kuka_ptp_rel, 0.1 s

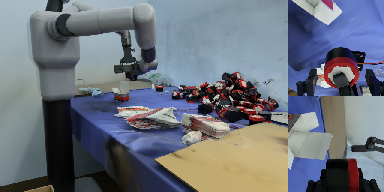R joints 98 35 -129 -94 -15 -26 -24, 409 61 170, 6 96 -26, 2 26 97, 40. L joints -126 29 130 -94 128 -15 59, 414 75 192, -2 -27 -96, 89 -44 11, 72. Camera -222 -1248 314, 48 86 -18, 87 -48 0

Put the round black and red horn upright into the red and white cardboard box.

R: GRIP(0.0)
L: PTP_REL {A1 0.07, A2 -0.11, A3 -0.02, A4 0.10, A5 -0.02, A6 0.01, A7 0.02}
